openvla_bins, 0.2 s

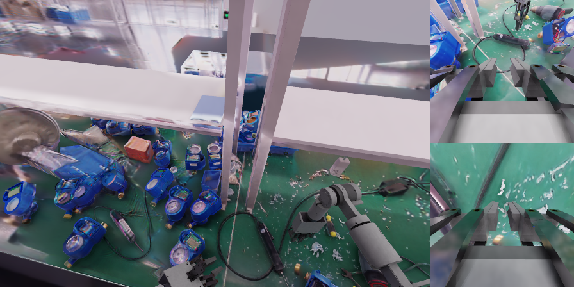R 353 410 888, 0 70 71, 100 0 0, 16. L 0 415 696, 61 14 78, 60 57 -56, 24. Base. Camera 954, 1 -71 -71

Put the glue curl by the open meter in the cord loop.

128 128 124 125 130 128 45 128 128 128 128 128 128 80 128 128 128
